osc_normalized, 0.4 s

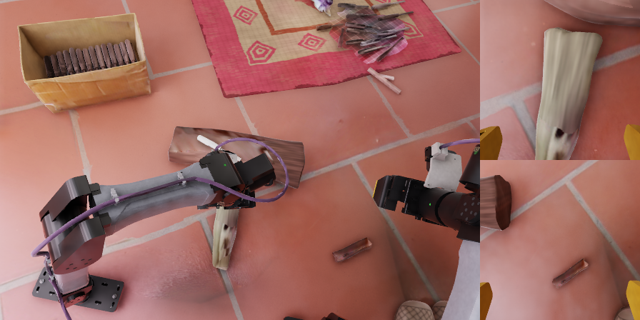R 280 -348 323, 50 -1 -87, -2 -100 0, 93. L 269 3 123, 25 -2 -97, 25 -96 8, 82. Camera 1 1 865, 45 -2 -89, 18 -98 11

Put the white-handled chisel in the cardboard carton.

[0.000, 0.000, 0.000, 0.000, 0.000, 0.000, -1.00, 0.292, 0.137, 0.081, -0.032, -0.102, 0.433, -0.46]
